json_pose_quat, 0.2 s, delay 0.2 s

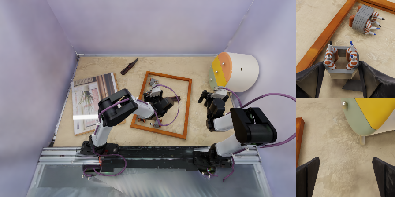R 362 -321 79, 95 -21 -23, -21 -98 2, 86. L 351 51 46, 90 32 -29, 33 -94 -1, 55. Camera -118 30 856, 48 4 -88, 9 -100 0
{"right": {"position": [0.362, -0.321, 0.079], "rotation": [0.074, 0.779, -0.077, 0.617], "gripper": 0.086}, "left": {"position": [0.351, 0.051, 0.046], "rotation": [0.106, -0.792, -0.131, -0.587], "gripper": 0.055}}

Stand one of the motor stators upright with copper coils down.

{"left": {"position": [0.354, 0.055, 0.044], "rotation": [0.128, -0.767, -0.147, -0.612], "gripper": 0.014}}
